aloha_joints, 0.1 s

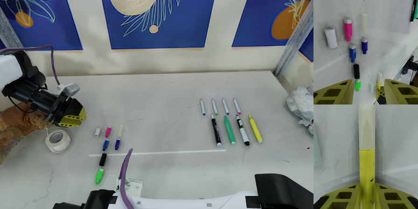R joints 77 131 101 -60 16 89, 142 108 14, 25 -6 -97, -20 -98 1, 14. L joints 11 134 116 -91 45 27, 405 261 112, -10 -74 -67, -7 -66 74, 32. Camera 40 38 560, 68 -3 -73, -4 -100 0
[0.193, 2.332, 2.022, -1.595, 0.790, 0.470, 0.34, 1.345, 2.287, 1.764, -1.049, 0.276, 1.558, 0.15]

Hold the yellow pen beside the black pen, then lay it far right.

[0.193, 2.332, 2.022, -1.595, 0.790, 0.470, 0.35, 1.342, 2.247, 1.798, -1.114, 0.274, 1.553, 0.00]
